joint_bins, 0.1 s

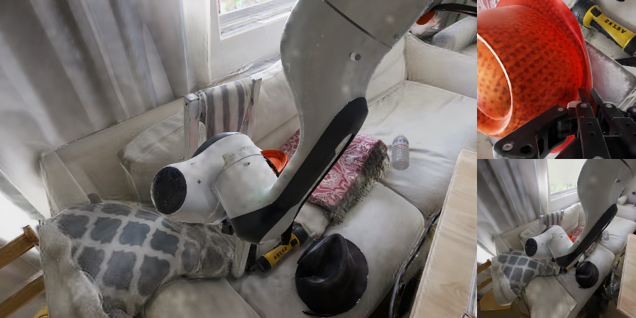R joints 30 52 2 -97 -42 124 45, 545 220 270, 9 -57 -82, -29 77 -57, 7. Camera 263 537 842, 49 -54 -68, -78 -63 -6

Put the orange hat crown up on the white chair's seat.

128 128 128 128 128 127 128 56
